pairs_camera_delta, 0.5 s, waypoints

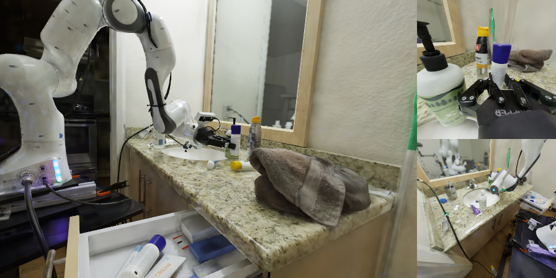R 104 27 825, 86 26 -43, -47 8 -88, 37. Camera 208, 6 -99 -14

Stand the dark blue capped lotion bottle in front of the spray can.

position x=-4 y=+32 z=+6 rotation rx=+0.3 ry=-0.3 rz=+1.0 grip=-36
